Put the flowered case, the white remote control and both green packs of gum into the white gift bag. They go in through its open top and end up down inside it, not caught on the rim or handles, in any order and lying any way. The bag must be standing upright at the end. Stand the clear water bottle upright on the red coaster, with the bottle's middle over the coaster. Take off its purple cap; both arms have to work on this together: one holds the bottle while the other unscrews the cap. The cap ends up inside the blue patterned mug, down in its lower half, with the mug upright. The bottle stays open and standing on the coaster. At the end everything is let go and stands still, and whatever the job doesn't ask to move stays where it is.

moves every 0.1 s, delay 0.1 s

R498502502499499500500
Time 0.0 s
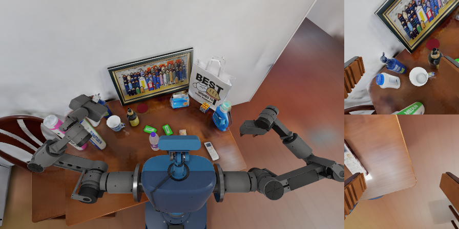C561 R615754355499600502600501497068 L410693379501563577585540466068

R493506507498497498500
R486512512495495497500
R477520515493492496500
R468528515491489495500
R459535513490487496500
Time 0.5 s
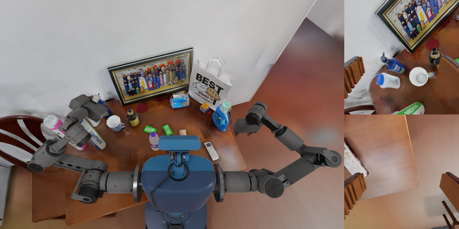C561 R606762360505599491600496507068 L410693379501563577585540466068

R451543508489486497500
R447546501489486498500
R445546493489486499500
R448542487491487500500
R453536484492490501500
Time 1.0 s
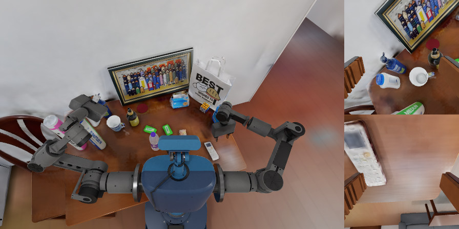C561 R579786359512596473595497531068 L410693379501563577585540466068

R463527485494492501500
R478516490497494501500
R491506497499497500500
R498501501
R499500502
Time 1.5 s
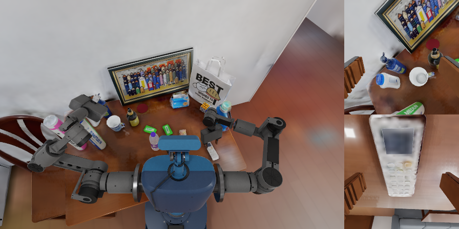C561 R569793354513594468592500538068 L410693379501563577585540466068

hold
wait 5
R499511498
R499530495500498500500
R499533493
R499516495
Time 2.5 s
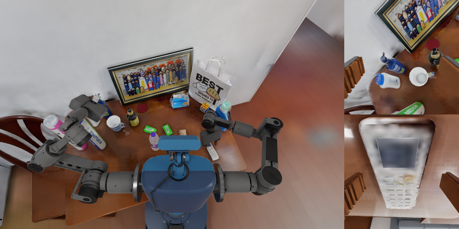C561 R569803353514594468592500540068 L410693379501563577585540466068

R500504498
hold
hold
hold
R500500500500500500460
R500500500500500500460
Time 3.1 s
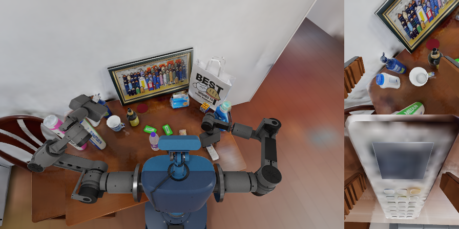C561 R568804352514594468591500541050 L410693379501563577585540466068

R500500500500500500460
R500500500500499500460
R500500500500500500460
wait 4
R500496505502500500490
R501486519506502498490
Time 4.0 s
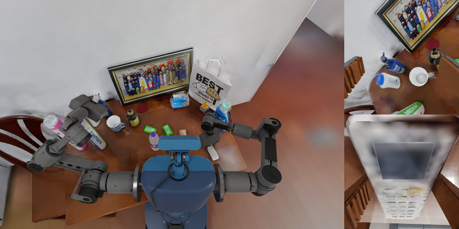C561 R568803353514594469591500541050 L410693379501563577585540466068

R503472536511504495490
R504456549516506494490
R504440557520508493490
R505424560523509492490
R505409556526511493490
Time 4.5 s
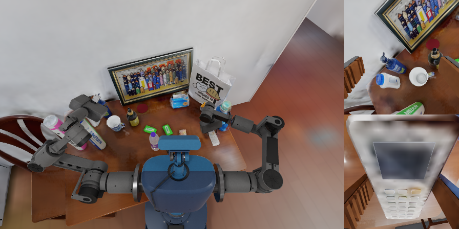C561 R571777380523597497594478525050 L410693379501563577585540466068

R506396548528513494490
R506389536528513495490
R505387522528514496490
R504390508527514497490
R503399496525513498490
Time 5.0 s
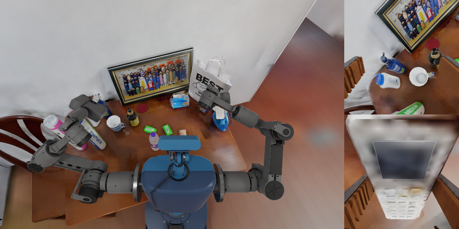C561 R574719397536585537593467485050 L410693379501563577585540466068

R503414488522511500490
R502429484518509500490
R501449485513507500490
R500472490508504501490
R500490496503501500490
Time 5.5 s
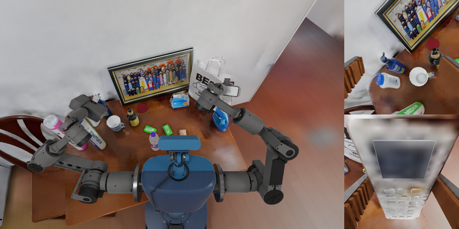C561 R575686390544572555589475462050 L410693379501563577585540466068

R500498499
hold
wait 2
R502500506502501501490
R508501521506502503490
R514503539511502506490
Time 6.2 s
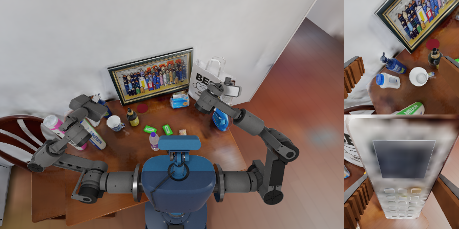C561 R576686394543569557589477460050 L410693379501563577585540466068

R520505553516502507490
R525507561519502508490
R528508563521501509490
R527510558520499509490
R523510550519497508490
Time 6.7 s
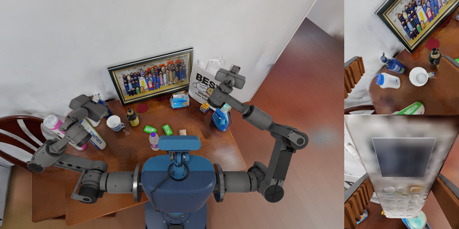C561 R587689425534551579589508456050 L410693379501563577585540466068

R520511541517496506490
R516511530513496505490
R509510519509496504490
R505506510506498502490
R502503504
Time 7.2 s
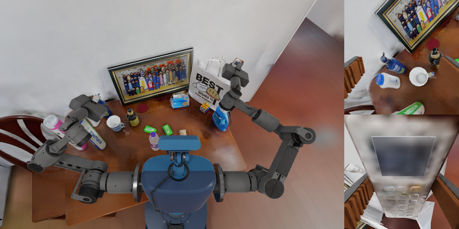C561 R594693440525534591590525466050 L410693379501563577585540466068

hold
hold
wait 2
R498512502
R492540507
R486561509
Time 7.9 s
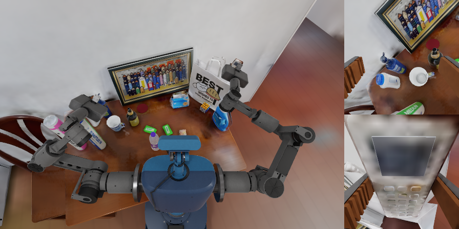C561 R592700441525533591590526466050 L410693379501563577585540466068

R488552506
R494524502
R498505500
hold
hold
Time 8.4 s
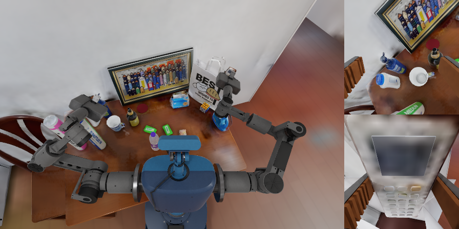C561 R590714443525533591590526465050 L410693379501563577585540466068

hold
R501500500500500500514
R500500500500500500507
hold
hold
hold
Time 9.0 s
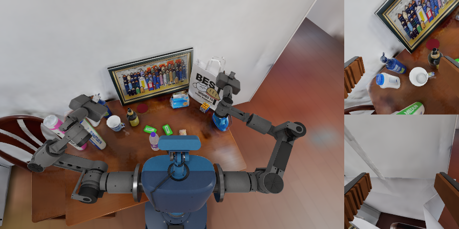C561 R590714443525533591590526466057 L410693379501563577585540466068

hold
hold
hold
hold
hold
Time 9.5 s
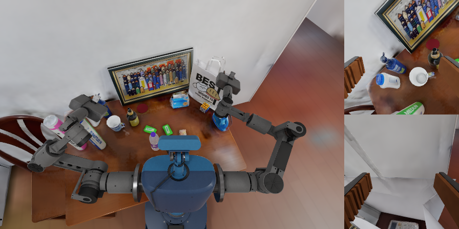C561 R590714443525533591590526466057 L410693379501563577585540466068

hold
R501499498498501499500
R501498493493501495500
R499496487488501490500
R497494479484500487500
R494493472481498486500
R491493467480497486500
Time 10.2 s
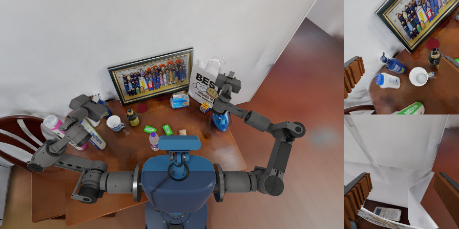C561 R589712434533549581593499462057 L410693379501563577585540466068

R490493466481496487500
R491495471484495490500
R493496482491497494500
R497498493497499498500
hold
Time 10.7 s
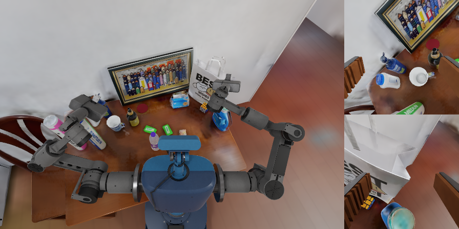C561 R586709422537561570593476471057 L410693379501563577585540466068

hold
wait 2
R494508500499499500500
R480530499496497500500
R462557495493494501500
R446581487490491504500
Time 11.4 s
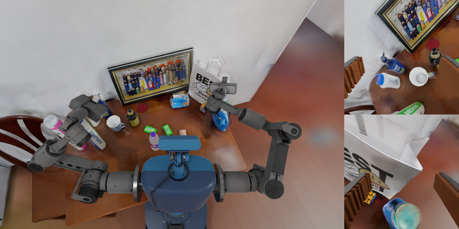C561 R574726420532567567595476479057 L410693379501563577585540466068

R435598474487489506500
R429606458484489507500
R426605441482489508500
R430593429482489510500
R438580423482491511500
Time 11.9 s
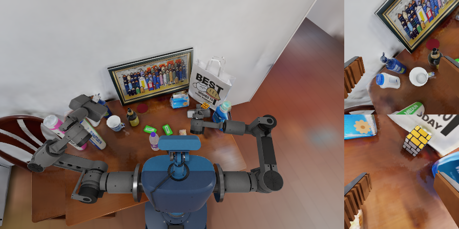C561 R540775395511586550599487501057 L410693379501563577585540466068

R449561426484493509500
R461541439487495507500
R478523462492497505500
R492508485497499502500
R499501498
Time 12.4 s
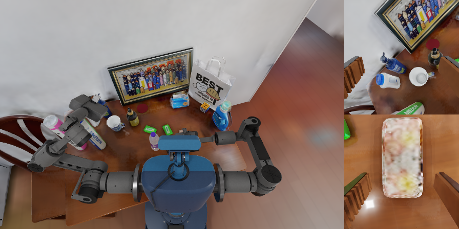C561 R523794369496594533599500511057 L410693379501563577585540466068

hold
hold
hold
R499500500500500500512
R500500500500500500512
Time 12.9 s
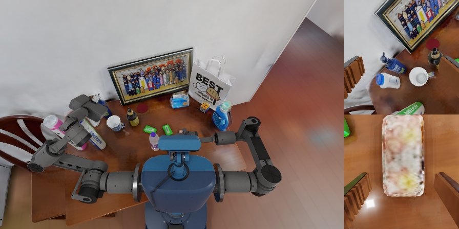C561 R523794369497594533599500510065 L410693379501563577585540466068

hold
hold
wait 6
R499510503
R499529507
R500533506
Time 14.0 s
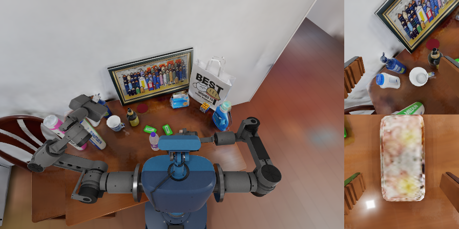C561 R523799371497594534600500510068 L410693379501563577585540466068

R500516502
R500504499
hold
hold
hold
R500500500500499500460
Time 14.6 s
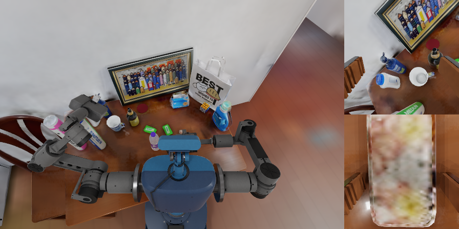C561 R523804372497594533600500509068 L410693379501563577585540466068

R500500500500499500460
R500500500500500500460
R500500500500500500460
R500500500500500500460
hold
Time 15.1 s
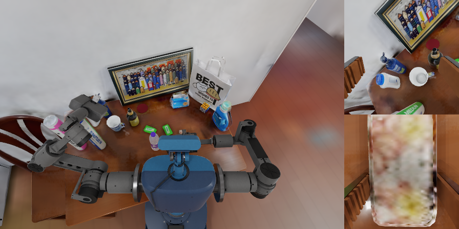C561 R523803372496594534599500510054 L410693379501563577585540466068

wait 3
R501498503501501500490
R504494509502504501490
R509488517504509501490
R514481525506513502490
R517474531507516503490
R521467537509519504490
R524460540511522506490
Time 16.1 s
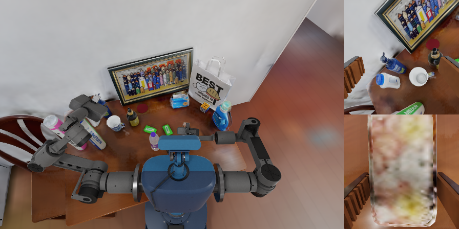C561 R530792386502589545599506484054 L410693379501563577585540466068

R527453542512524508490
R529445542513525509490
R531438540515527511490
R531433537516527513490
R532430533516527515490
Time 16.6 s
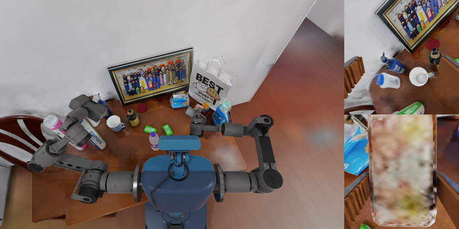C561 R547758409513575564571538441054 L410693379501563577585540466068

R533426527517526517490
R533424521518525518490
R532423516518524519490
R530426510518522519490
R529429504517520520490
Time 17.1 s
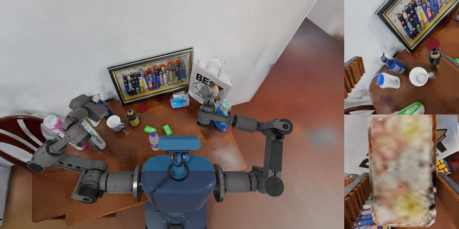C561 R563721419522559577525573437054 L410693379501563577585540466068

R527433499516518519490
R525438496515516518490
R521447494514513516490
R518455493512511514490
R514465493509508512490
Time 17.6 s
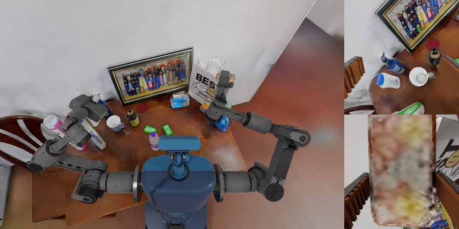C561 R575691417528546584482589458054 L410693379501563577585540466068

R510475494506505508490
R506486496504503504490
R502495499
hold
hold
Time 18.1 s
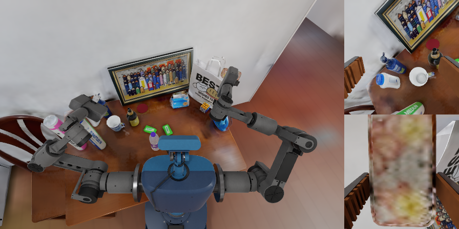C561 R578684415529543586473589464054 L410693379501563577585540466068

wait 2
R500500500500500501490
R501500501501501503490
R502501503502503505490
R503502505503504507490
R503502506504504510490
R504502507505505512490
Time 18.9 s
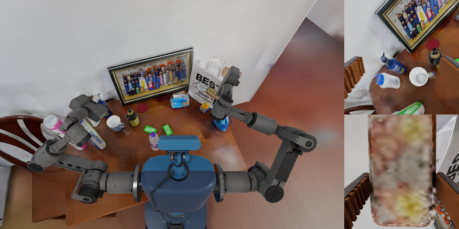C561 R579684417529542586460587471054 L410693379501563577585540466068

R505503508505507514490
R506504509506507515490
R506504510507507516490
R507504510507508518490
R507505511508509519490
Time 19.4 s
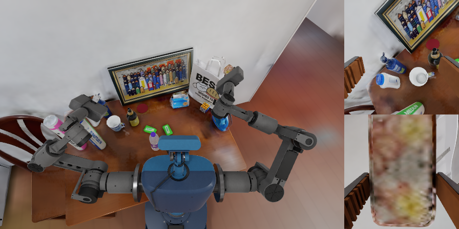C561 R582686422528540587432573489054 L410693379501563577585540466068

R507506511508509520490
R508506511508509521490
R509505511509509521490
R509506511509509521490
R509507511509509521490
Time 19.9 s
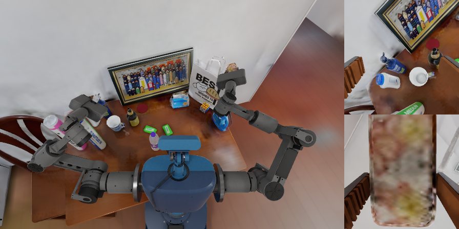C561 R587689428529537588409539513054 L410693379501563577585540466068

R508507511508508521490
R508507511508508521490
R509507510508508520490
R509507509508508520490
R508506508508508519490
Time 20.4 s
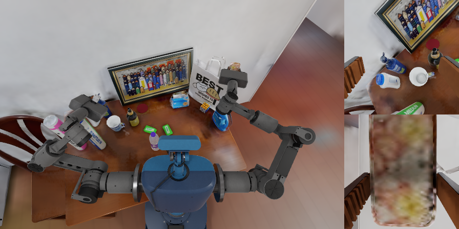C561 R591692433529534590405496532054 L410693379501563577585540466068

R507506508508507517490
R507506507507506516490
R507506506506505515490
R506506506506504514490
R505505505505504512490
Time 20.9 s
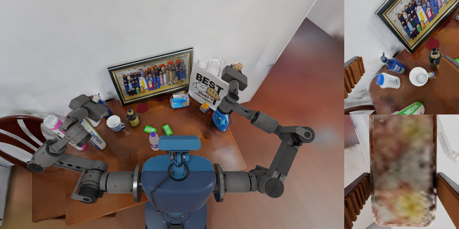C561 R595696437529531591416463539054 L410693379501563577585540466068

R504504504504504510490
R503503503503503508490
R503502502502502505490
R501501501501501503490
hold
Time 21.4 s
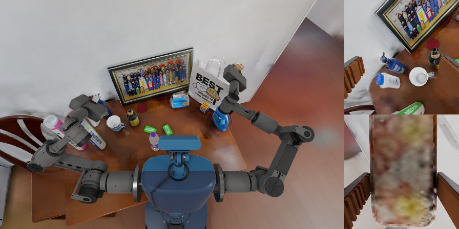C561 R596697438529530591423451541054 L410693379501563577585540466068

hold
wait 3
R494514505
R480542512
R477548512
R488526505
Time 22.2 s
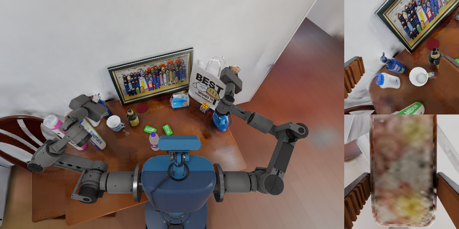C561 R590710442530530591424450542054 L410693379501563577585540466068

R497506501
hold
hold
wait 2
R500500500500500500514
R500500500500500500507
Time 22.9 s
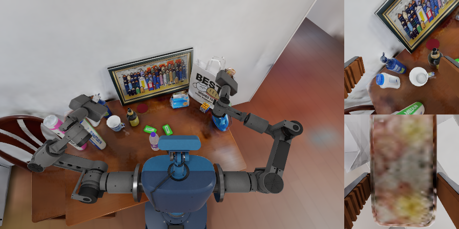C561 R589711442529530591423451541060 L410693379501563577585540466068

hold
hold
hold
hold
hold
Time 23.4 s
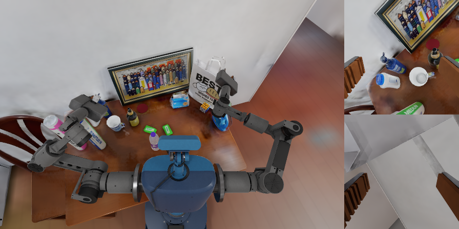C561 R589711442529530591424451541061 L410693379501563577585540466068

hold
hold
hold
hold
R502491496
R505469486500502500500
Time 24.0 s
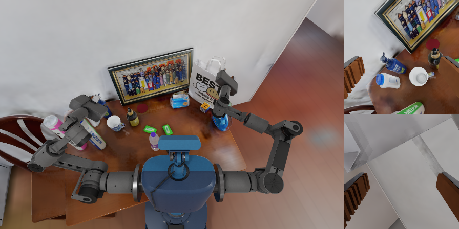C561 R589710442529530591424450541061 L410693379501563577585540466068

R508448474499504499500
R508439464499504499500
R506445463500503499500
R503466474
R501486489
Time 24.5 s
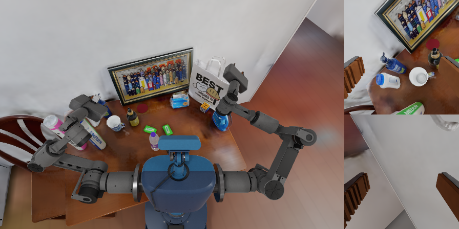C561 R594684426535531588426452546061 L410693379501563577585540466068

R500497498
hold
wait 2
R494508502497498498500
R475529509492493494500
R451558515486487489500
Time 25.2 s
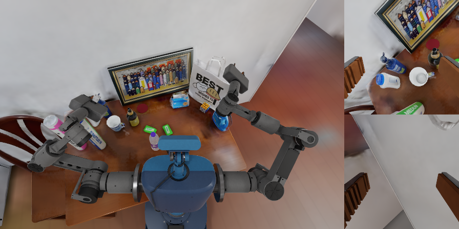C561 R590689427533534588422458546061 L410693379501563577585540466068

R430585513481481485500
R411608504477475484500
R401622488475471484500
R394630467474467486500
R393625446475466489500
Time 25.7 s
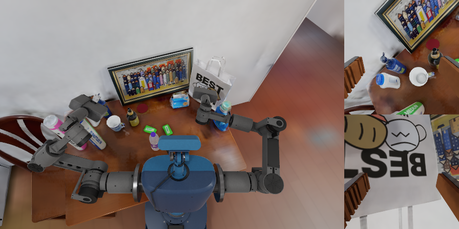C561 R543746425506564577400498509061 L410693379501563577585540466068

R399612430477467492500
R409593421480469495500
R426570423484474498500
R445546437488480500500
R467525460493488501500
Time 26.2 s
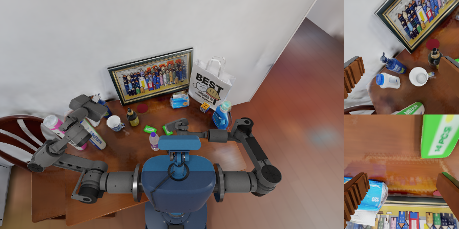C561 R499791387479586546410501457061 L410693379501563577585540466068

R488509485497496500500
R498501498
hold
hold
hold
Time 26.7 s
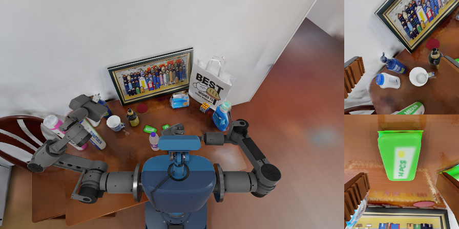C561 R496793384477587543412500453061 L410693379501563577585540466068

R499510503
R498529509500499501500
R498533509
R500517503
R499504499
hold
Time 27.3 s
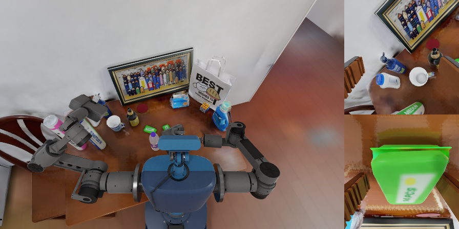C561 R496803387476587543412499453061 L410693379501563577585540466068

hold
hold
hold
R500500500500500500460
R500500500500500499460
R500500500500500500460
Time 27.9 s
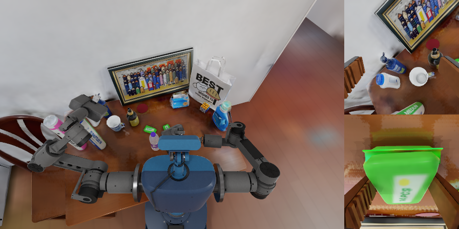C561 R495803387476587543412499453045 L410693379501563577585540466068

R500500500500500500460
R501500500500500499460
hold
hold
hold
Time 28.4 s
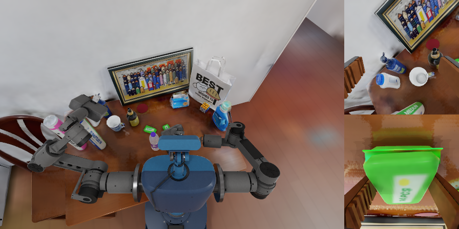C561 R495803387476587543412500453045 L410693379501563577585540466068

hold
R502488502501499500490
R503475503501499499490
R513468514504495494490
R523465524507491490490
R528466528508491489490
R530467529508490488490
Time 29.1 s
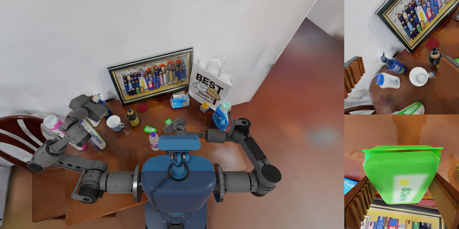C561 R503787395482586548419515443045 L410693379501563577585540466068

R532468529507490487490
R531469528507491487490
R532467526507491487490
R532467525507490487490
R533466524506490487490
